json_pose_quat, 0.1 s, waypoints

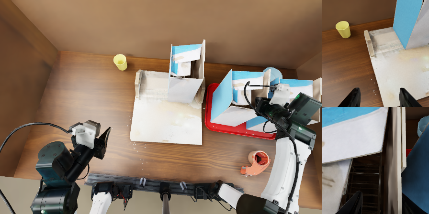R 384 -413 288, 72 -5 -69, -11 -99 -4, 34. L 245 213 371, 82 -28 -50, -33 -94 -1, 39. Camera 140 9 924, 32 0 -95, 0 -100 0
{"right": {"position": [0.384, -0.413, 0.288], "rotation": [0.004, 0.918, -0.060, 0.392], "gripper": 0.034}, "left": {"position": [0.245, 0.213, 0.371], "rotation": [0.079, 0.854, -0.150, 0.492], "gripper": 0.039}}

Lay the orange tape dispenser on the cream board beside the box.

{"right": {"position": [0.376, -0.403, 0.322], "rotation": [-0.026, 0.915, -0.041, 0.401], "gripper": 0.041}, "left": {"rotation": [0.077, 0.854, -0.150, 0.493], "gripper": 0.040}}
